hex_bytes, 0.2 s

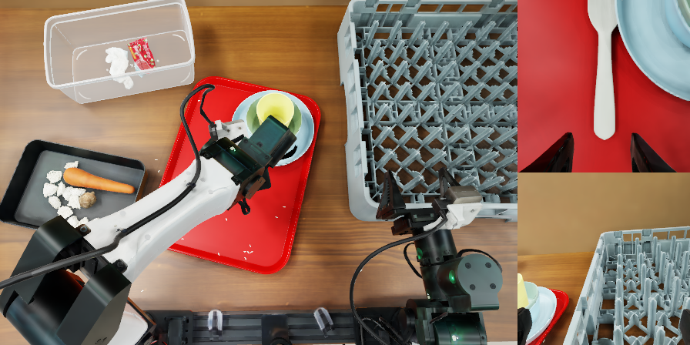R 263 596 186, -10 5 99, 99 11 9, 94. L -41 703 224, -9 94 32, 97 1 23, 36. Camera 789, 0 95 31, 100 0 0

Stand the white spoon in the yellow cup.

80080080080080080000082E7F594F8048027EBA39
